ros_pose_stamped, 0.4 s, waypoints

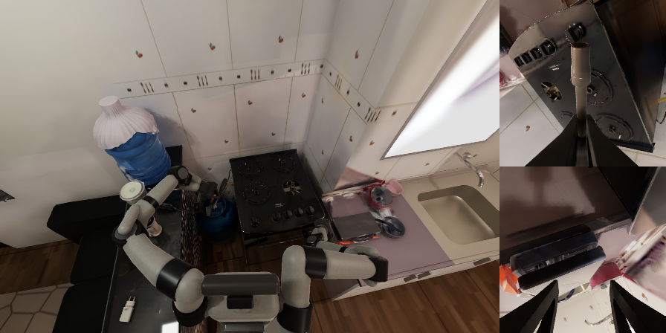R 366 -437 40, 44 -57 -69, 89 21 40, 44. L 444 131 270, 7 -53 -85, 32 82 -48, 7. Camera -104 -34 1159, 63 1 -77, -2 -100 -3
right_pose: {position: {x: 0.3663, y: -0.4366, z: 0.0400}, orientation: {x: 0.625, y: 0.676, z: -0.064, w: 0.386}}
right_gripper: {position: 0.0437}
left_pose: {position: {x: 0.4443, y: 0.1307, z: 0.2704}, orientation: {x: 0.147, y: 0.950, z: -0.265, w: 0.077}}
left_gripper: {position: 0.0068}

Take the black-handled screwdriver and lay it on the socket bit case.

right_pose: {position: {x: 0.4805, y: -0.2085, z: 0.1006}, orientation: {x: 0.492, y: 0.773, z: 0.217, w: 0.336}}
right_gripper: {position: 0.0444}
left_pose: {position: {x: 0.4442, y: 0.1305, z: 0.2704}, orientation: {x: 0.148, y: 0.950, z: -0.265, w: 0.076}}
left_gripper: {position: 0.0000}
